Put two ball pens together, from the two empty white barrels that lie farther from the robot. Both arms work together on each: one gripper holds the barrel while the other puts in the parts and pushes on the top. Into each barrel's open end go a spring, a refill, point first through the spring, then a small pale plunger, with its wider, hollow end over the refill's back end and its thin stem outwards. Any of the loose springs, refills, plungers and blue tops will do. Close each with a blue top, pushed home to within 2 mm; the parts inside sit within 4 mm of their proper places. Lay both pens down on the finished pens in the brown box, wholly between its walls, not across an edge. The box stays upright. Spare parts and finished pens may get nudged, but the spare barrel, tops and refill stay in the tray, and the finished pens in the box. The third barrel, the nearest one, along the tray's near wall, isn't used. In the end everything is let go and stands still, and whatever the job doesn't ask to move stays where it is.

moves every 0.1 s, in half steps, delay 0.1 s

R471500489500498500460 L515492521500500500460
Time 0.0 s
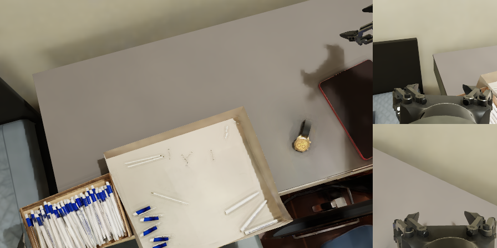C574 R591755381459584536568502574090e630669264 L398752258495558582600503505089e442711121

R443502478498496498460 L529486542500500498460
R455502480498496500460 L526484535504502499460
R457508478496490497462 L528494539509506493467e462500506
R452516473495484491474 L534502551511506486479e451506514
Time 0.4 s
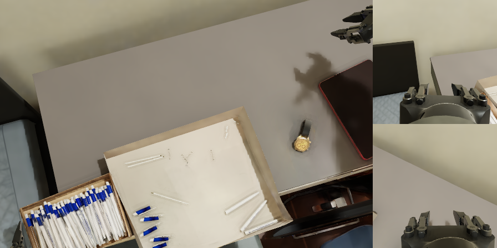C574 R583755378459585533566502575036e630669265 L403749265496555583600500504036e439714123

R429516467493478493487 L541510556511508484490
R448508481496486497500 L524506535508504489500
R453510480499486496500 L522508536508504489500e467508515
R448518471497482491500 L532508550511506486500e455512523
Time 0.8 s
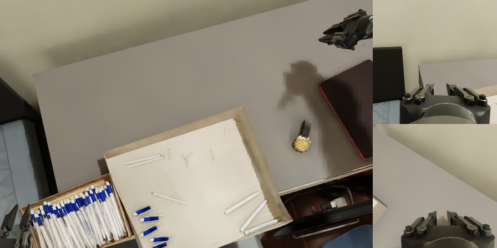C574 R573758373460588527557501582023e629671267 L409750274505549587600490500027e433717127

R432520462495478493500 L541512558511508484500
R451512475497486495500 L524508537508504489500
R455512476497486495500 L524508537508504489500
R449516467497482491500 L534510549511506484500e466518531
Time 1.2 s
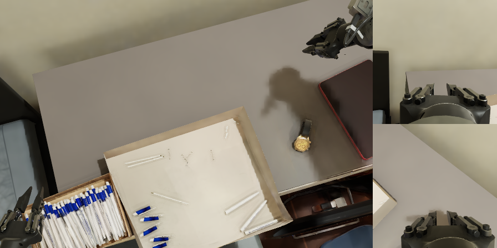C574 R564762367462590520547500588023e628672269 L415752284513542590598482495027e427721132

R434520458497478491500 L540512560513508482500e461524540
R454512472499484496500 L522514534506506491500
R458512470499486496500 L522512536506504489500
R454516462499482492500 L532510550511506486500
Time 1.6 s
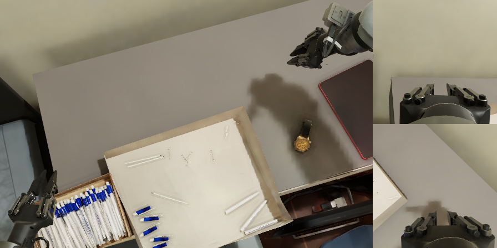C574 R555765360465592515536499593023e626674272 L421753293520534592596473489027e423726139

R438520451497476491500 L538512559513508482500e491538551
R457512468499484496500 L522510536508504489500e488520532
R461510469499486496500e491492515 L522512536506504489500
R459516458499482492500e491492517 L532510552511506486500
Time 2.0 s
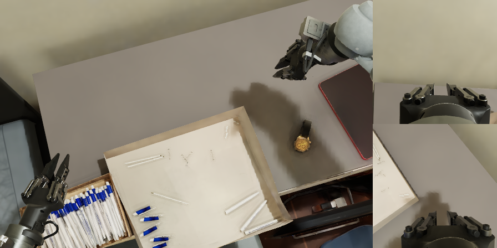C574 R546768353468594509525499597023e624674275 L427755302527525593592465483027e422732147

R446516448501476492500 L536510561513506482500
R463508467501484496500 L522510536506504489500
R468510462501486494500 L520510536506504491500
R466514451502482490500 L526506547510506488500
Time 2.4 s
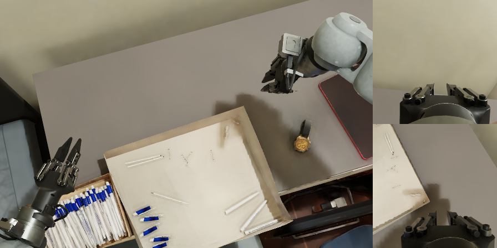C574 R539771345472596506513497599023e623674277 L433756311532515593588458477027e423738156

R452516435499476492500 L531510556511506484500
R468510460499484496500 L517510533506504489500
R477508459501486494500 L512508524503502494500
R477510447503482492500 L511504528503502496500
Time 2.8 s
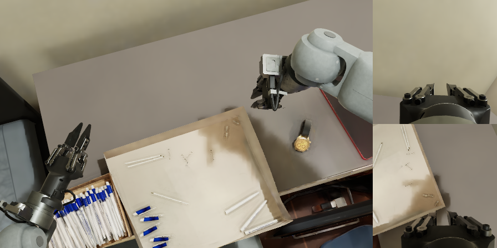C574 R533774335476597503500497600023e621672280 L437758319536508593584453472027e425742165

R469510432502476490500 L518502536505502495500
R479504460501486494500 L510502522
R489502459503486494500 L505504507
R493506446503482492500
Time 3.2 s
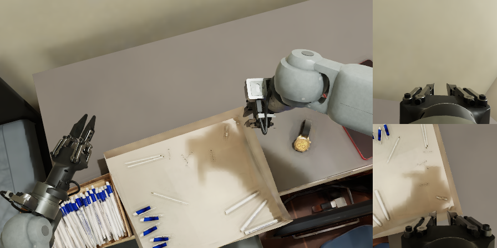C574 R529776324481598502488496599023e618664284 L439758324537505593582452470027e426744169

R489508425502478490500
R491502456501486494500e478456523
R504502456501486492500
R509506447503482492500
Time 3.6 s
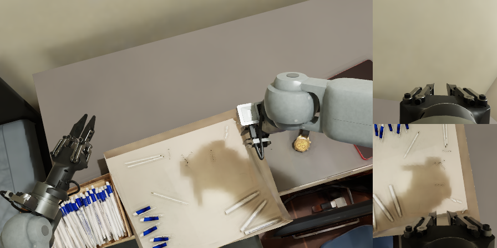C574 R528778313486599501477496597023e615657287 L439758324537505593582452470027e426744169

R511508425502478490500
R506504454501488494500e479460517
R516506456501486494500
R525512450503484492500
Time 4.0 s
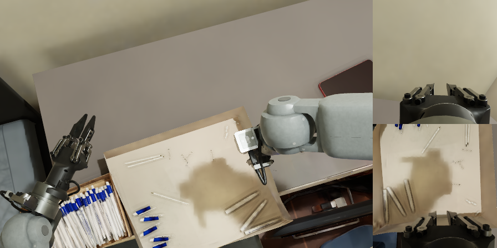C574 R531780302491600501466496594023e612651289 L439758324537505593582452470027e426744169

R530516430500482490500
R520510457499488494500
R520516469501490494500
R523524472501488494500e470478521
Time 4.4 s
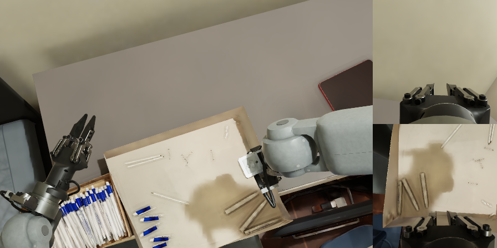C574 R535783293495600501458497591023e610647291 L439758324537505593582452470027e426744169

R525526464499488494500e465476526
R523520474501490494500
R514512480501494496500
R508514487498496498500e466486522
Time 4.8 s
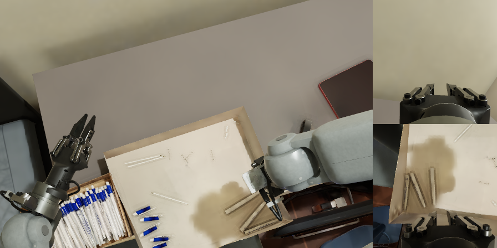C574 R539787287498600501452498588023e604645294 L439758324537505593582452470027e426744169

R505518493e457480527
R510516500501496496500
R506514499
R505514495e462488522
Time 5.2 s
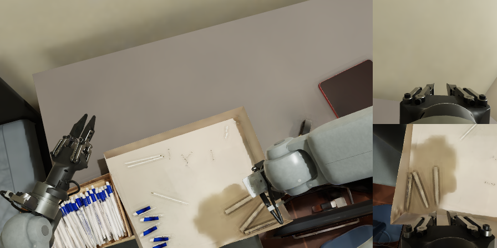C574 R540790286499600501451499587023e599643298 L439758324537505593582452470027e426744169

R505512497500498498500e453482524
R510512500501496496500
R504510501
R502506498e471490513
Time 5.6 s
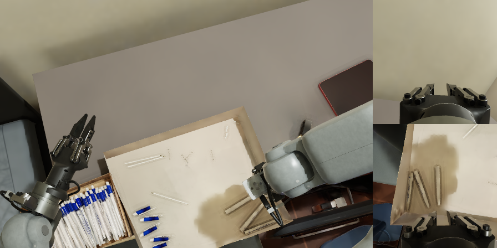C574 R541792286500600501450499587023e593641301 L439758324537505593582452470027e426744169

Re472488511
R504500503
hold
hold
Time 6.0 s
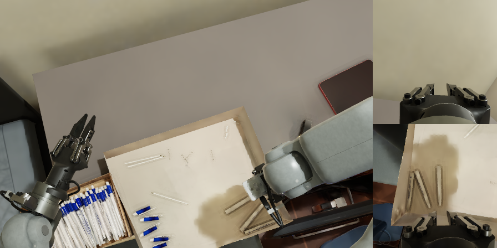C574 R541793285500600501450499587023e589642303 L439758324537505593582452470027e426744169

hold
R491520494500498500495
R480538486500496498495
R477556478e430546543
R479560478e424544542
R487552483
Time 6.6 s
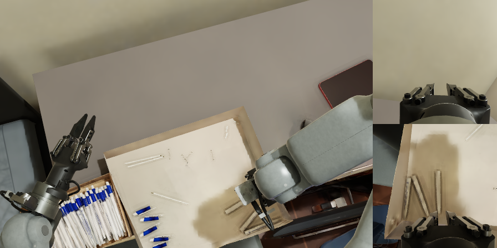C574 R537802284500600501449499586018e582648308 L439758324537505593582452470027e426744169

R492542486
R495536491e448522517
R497532493e440510518
R502524498
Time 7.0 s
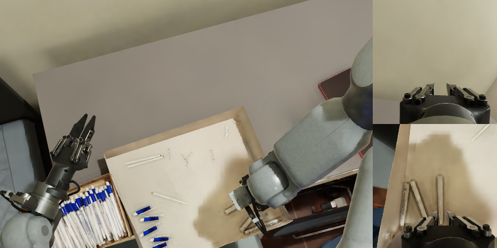C574 R535809282500600501449499586018e573654312 L439758324537505593582452470027e426744169

R503520496
R501518496e462506508
R499516496e454502508
R502512498
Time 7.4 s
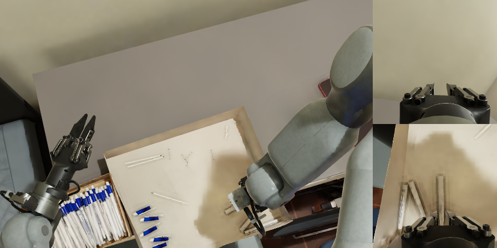C574 R535813282500600501449499586018e567655313 L439758324537505593582452470027e426744169

R502512498
R502510498
R500510498e465498504
R500506498e465496504
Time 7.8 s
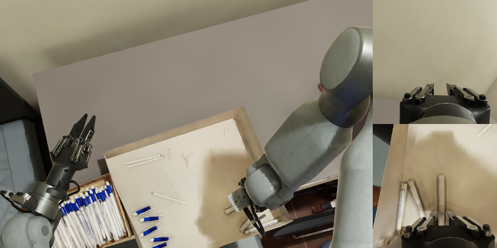C574 R535815282500600501449499586018e563656314 L439758324537505593582452470027e426744169

hold
hold
hold
hold
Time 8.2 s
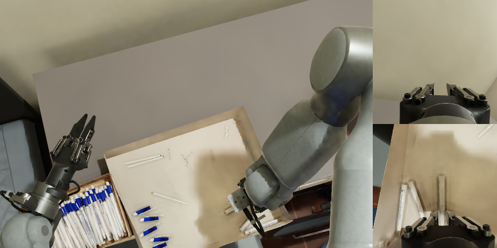C574 R535815282501600501448500586017e559655314 L439758324537505593582452470027e426744169

R502504500
R502506500
R502506500
R502504500e487502502
R502504500e487502502
R502506500
R502506500
R502504500
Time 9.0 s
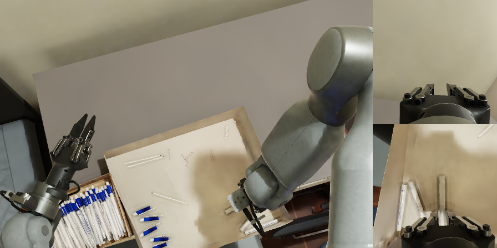C574 R535815282501600501448500586017e558655314 L439758324537505593582452470027e426744169

R502504500
R502504500
R502506500
R502506500
R502504500
R502504500
R502506500
R502506500500500502483
R502504500500500502483
R500502502502500502492
R500502500500502500493
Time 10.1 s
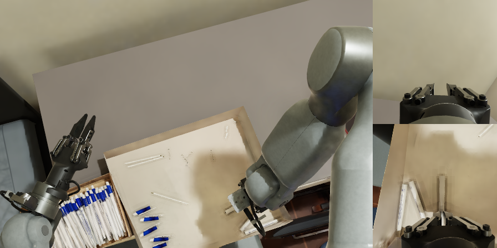C574 R535815282500600501448499586008e559655314 L439758324537505593582452470027e426744169

R500502500500500500493
R500502502500500500493
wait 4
R495472503
R491444505500502502493
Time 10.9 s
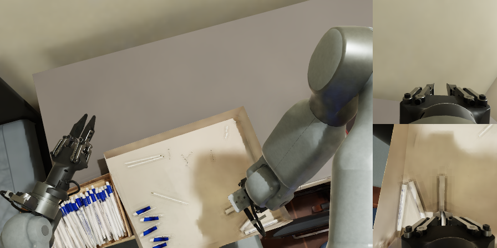C574 R535813282500600500449500586008e561652314 L439758324537505593582452470027e426744169

R473418516500510514493
R459408523496520526493
R445410535495524530493
R436418544497524528493
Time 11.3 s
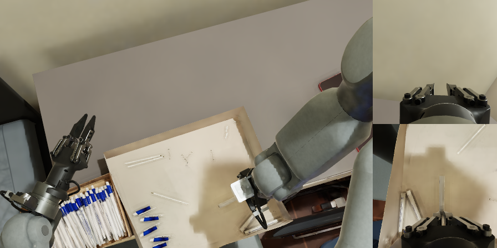C574 R527797285486599498458496591008e571639309 L439758324537505593582452470027e426744169

R425428548497524530493
R419432547497524530493
R427446546498520526493
R434456539498516522493e546504482
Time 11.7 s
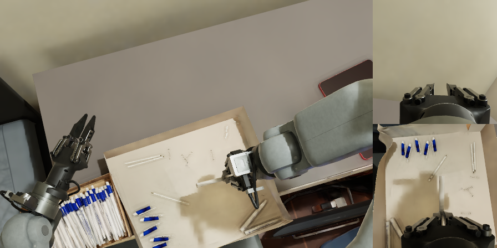C574 R512784293466594498474493596008e583632303 L439758324537505593582452470027e426744169

R443464537499516520493e541512485
R441466534497516520493
R439468534497516520493
R439470534497514520493
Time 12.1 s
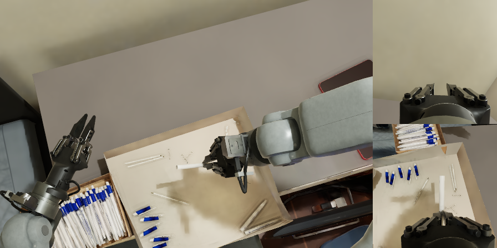C574 R500776300454589501486492599008e589634301 L439758324537505593582452470027e426744169

R440474530497514520493
R438474532497516520493
R440476530497516520493e513532504
R440478530497514520493e511534506
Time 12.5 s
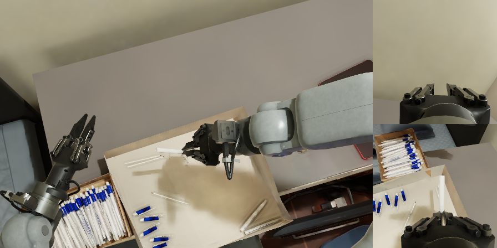C574 R487771307442581504498493600008e591638301 L439758324537505593582452470027e426744169

R438478532496514522493
R438480532497514520493
R440484530495516517493
R436486528495514519493
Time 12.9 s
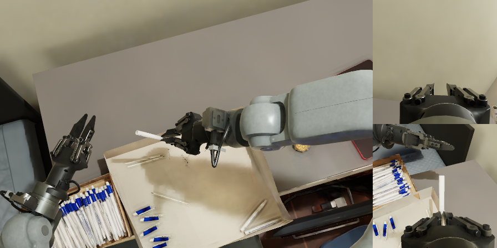C574 R475766314432572509510497599008e591644303 L439758324537505593582452470027e426744169

R436486528497514520493
R436492528497514518493
R433494525495514517493
R435496525495514517493e477548518
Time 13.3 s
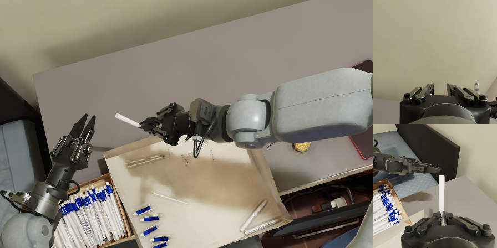C574 R461763321423562515521501598008e586651307 L439758324537505593582452470027e426744169

R440500520497512518493e477550516
R449504515495510515493
R458508511496508511493
R464504510498506510493
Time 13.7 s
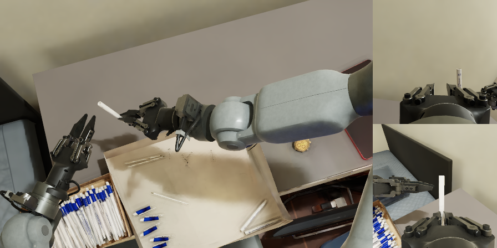C574 R451762325418554520528506596008e582658309 L439758324537505593582452470027e426744169

R477506504497504506493
R481508503
R481506503500502502493
R481504503499502504493
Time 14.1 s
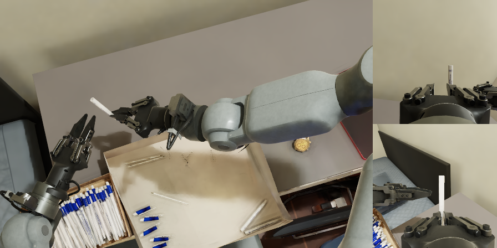C574 R447763327417552522530508595008e578662311 L439758324537505593582452470027e426744169

R484506501
R485508504500502502493
R484506501
R488506500500502502493
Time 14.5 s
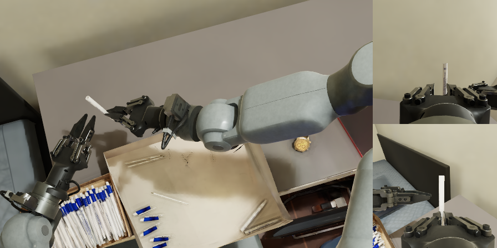C574 R444764327417551522531508595008e576663312 L439758324537505593582452470027e426744169

R492502501
R496502499
hold
hold
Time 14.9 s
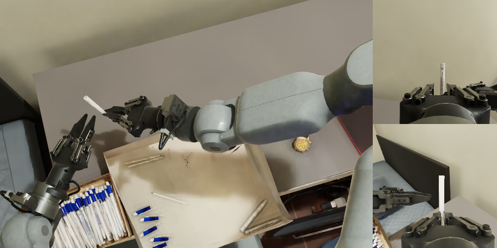C574 R443764327417550523531509595008e575664312 L439758324537505593582452470027e426744169

hold
L508502510
L515502517
L515500519
L509502516
L507502509
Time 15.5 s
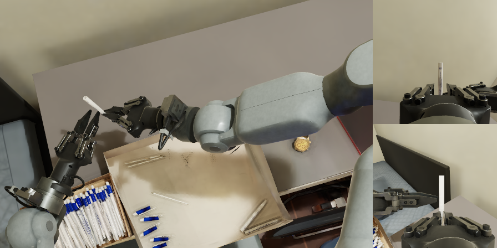C574 R443764327416550523531509595008e575664312 L442758327537504593582452470027e427745172

L505502507
L504502511
L504502513
L504502511
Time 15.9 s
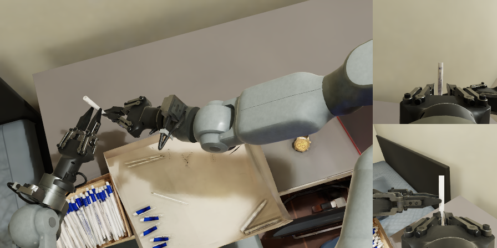C574 R443764327416550523531509595008e575664312 L442758329537504593582452470027e427745173

L504502511
L503502507498500500474
L502500502498500500474
L500500500500500500485
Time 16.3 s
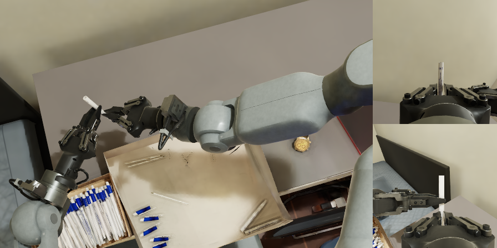C574 R443764327416550523531509595008e575664312 L443759330537505593582451470009e427746175

L500498500500500500492
L500498500500500500492
L500498500500500500492
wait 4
R500500500500500500515
R500500500500500500515
R500500500500500500512
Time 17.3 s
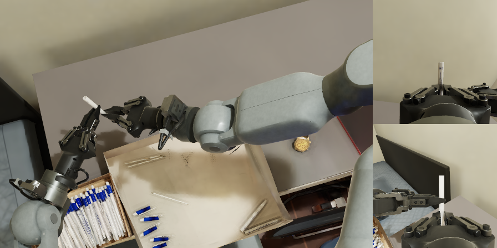C574 R443764327416550523531509595018e575664312 L443758330537505593582451470009e427746175

hold
hold
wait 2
R515492495
R530482491
